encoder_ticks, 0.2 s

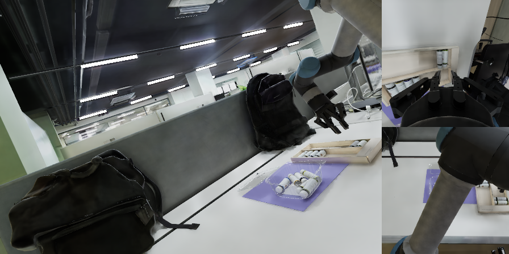R joints -222 -53 86 -96 -98 52, 483 -308 107, -43 19 -88, -90 -1 44, 28. Camera 71 598 381, 86 -51 -5, -49 -79 -37
-482,1448,3023,960,928,2635,28

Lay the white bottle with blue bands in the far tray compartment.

-481,1445,3023,964,930,2635,28
